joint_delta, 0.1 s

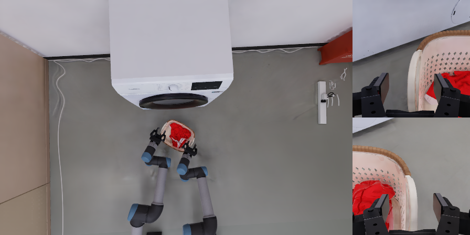R joints -175 -37 66 -157 -115 28, 892 -137 178, 60 -37 -71, -53 -85 0, 51. L joints -191 -18 35 -161 -105 10, 1024 124 183, 72 -40 -57, -48 -87 0, 51. Camera 1030 -2 1649, 7 -1 -100, -5 -100 0

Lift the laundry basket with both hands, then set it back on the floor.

R499503498499501499499 L499505498501500500501
